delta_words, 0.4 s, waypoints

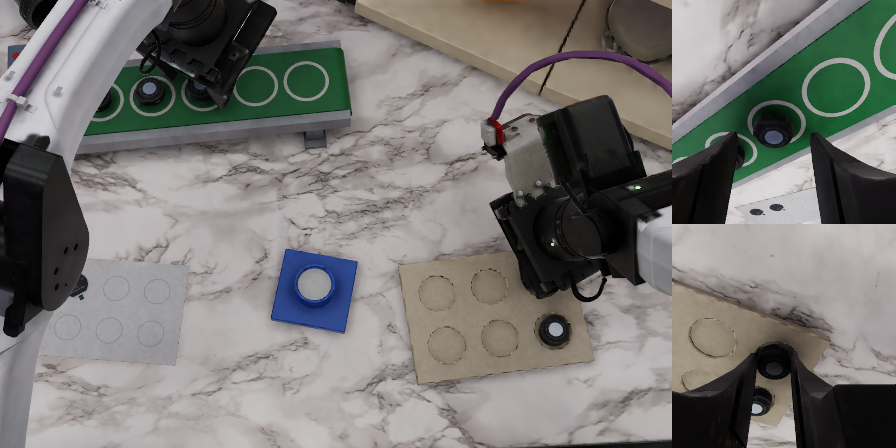R 215 827 265, -17 95 28, 87 1 50, 28. L -129 781 453, 10 97 22, 86 2 -51, 55. Camera 853, 1 94 35, 100 -1 0

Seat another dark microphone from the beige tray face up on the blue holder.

R left 7 up 36 away 1 tipnear 3 cw 1 tipleft 7 close 11 L right 10 up 41 near 23 tipaway 6 cw 6 tipright 9 open 1
